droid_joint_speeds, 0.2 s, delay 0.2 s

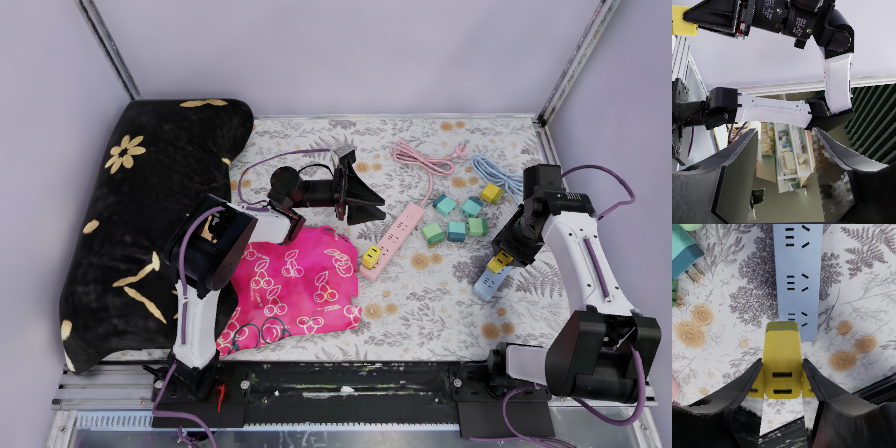R joints -7 74 59 -59 5 35, 237 -328 133, 27 -13 -95, -67 -74 -9, 26. L joints -30 118 60 77 62 -111, 294 -59 239, -7 -99 13, 6 13 99, 43. Camera -178 19 964, 51 1 -86, 0 -100 -1

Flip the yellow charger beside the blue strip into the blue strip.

[0.01, -0.01, -0.01, 0.00, -0.01, 0.00, 0.86, 0.00, -0.01, -0.02, 0.01, 0.00, 0.00, 0.49]
